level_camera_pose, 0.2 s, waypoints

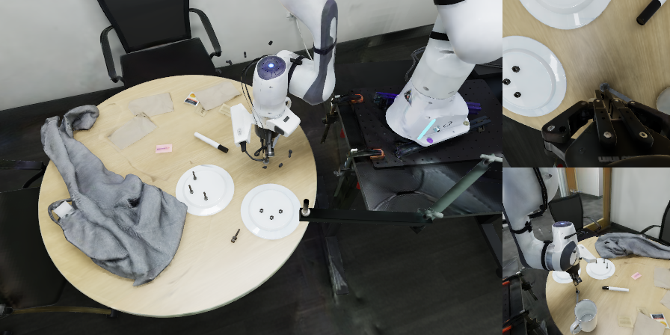R 43 854 588, -1 100 -4, -12 3 99, 12. Camera 925, 0 85 53, 100 0 0
R511713397499600496488503599012

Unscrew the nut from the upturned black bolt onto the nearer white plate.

R517710379501600500522500597000
